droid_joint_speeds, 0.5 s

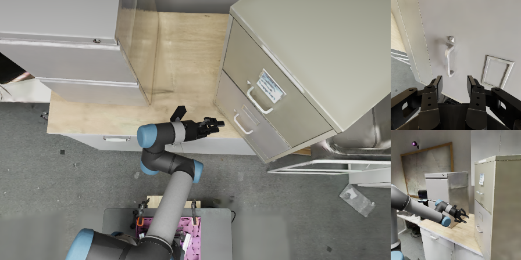R joints -198 -82 122 -175 -139 -65, 505 -218 293, 21 -86 -46, 31 -39 87, 38. Camera 266 -135 1414, 20 0 -98, 1 -100 0

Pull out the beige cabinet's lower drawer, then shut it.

[0.00, 0.00, 0.00, 0.00, 0.00, 0.00, 0.56]
